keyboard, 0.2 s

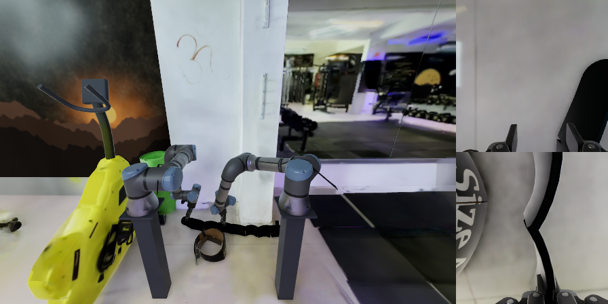R -57 1130 1233, 12 99 -11, 17 9 98, 9. L -389 1081 1264, -32 93 -20, 8 24 97, 52. Camera 1212, -1 34 94, 100 2 0

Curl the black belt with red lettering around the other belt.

R> x9 L> d2 k1 x6
